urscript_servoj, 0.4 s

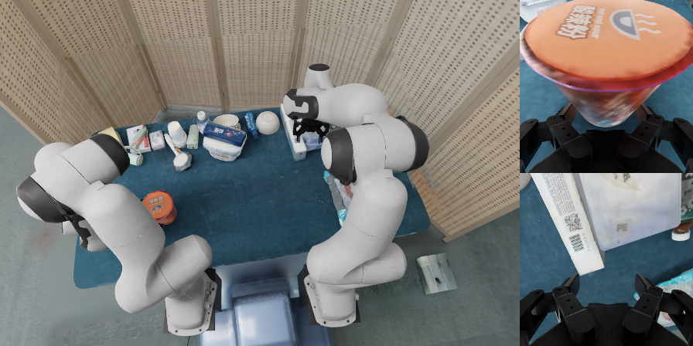R joints -1 20 3 -117 -1 123 -35, 532 -227 134, -23 -1 -97, -11 -99 4, 75. L joints 31 25 20 -145 -58 116 129, 278 395 20, 26 -74 -62, -94 -34 1, 83. Camera -142 14 1173, 46 -3 -89, -5 -100 0
servoj([-0.0127, 0.3404, 0.0589, -2.0447, -0.0261, 2.1465, -0.6023]) # right
rq_move(31) # right
servoj([0.5414, 0.4440, 0.3473, -2.5366, -1.0190, 2.0168, 2.2505]) # left
rq_move(6) # left

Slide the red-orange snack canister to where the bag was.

servoj([-0.0033, 0.3011, 0.1080, -2.1953, -0.0547, 2.4282, -0.7730]) # right
rq_move(32) # right
servoj([0.5466, 0.4480, 0.3420, -2.5382, -1.0331, 2.0230, 2.2626]) # left
rq_move(0) # left
